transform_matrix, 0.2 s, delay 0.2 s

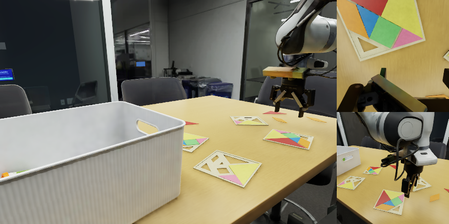R 457 -199 64, 1 1 -100, 100 5 1, 84. Camera 26 535 273, 86 -45 -26, -47 -88 -2
matrix: -0.055 0.998 0.013 0.457 0.998 0.055 0.011 -0.199 0.011 0.013 -1.000 0.064; gripper: 0.084

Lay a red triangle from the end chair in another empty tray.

matrix: 0.122 0.992 0.004 0.499 0.992 -0.122 0.000 -0.244 0.000 0.004 -1.000 0.058
